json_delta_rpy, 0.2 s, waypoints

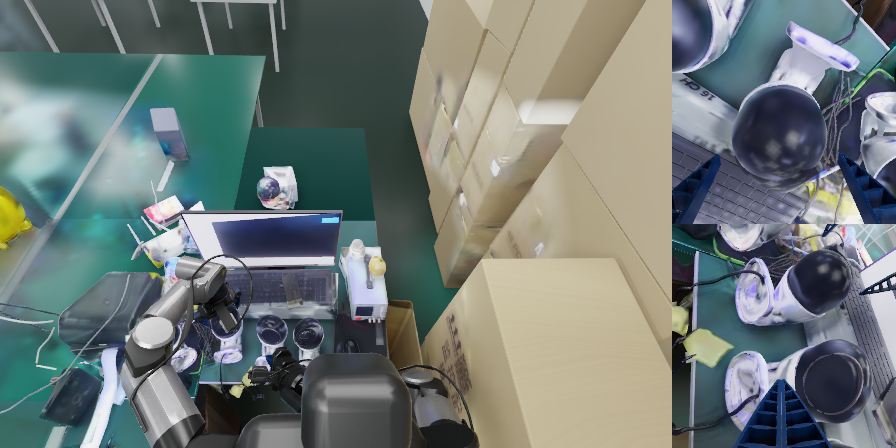R 343 186 133, 56 57 -60, 78 -13 61, 0. L 475 348 169, 0 0 -100, -61 79 0, 97. Camera -54 15 1294, 63 -4 -77, -3 -100 3

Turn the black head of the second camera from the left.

{"right": {"position": {"x": -0.1, "y": 0.1, "z": 0.2}, "rotation": {"roll": 0.0, "pitch": -0.1, "yaw": 0.0}}, "left": {"position": {"x": -0.3, "y": 0.9, "z": -15.9}, "rotation": {"roll": 0.4, "pitch": 0.1, "yaw": 0.9}}}
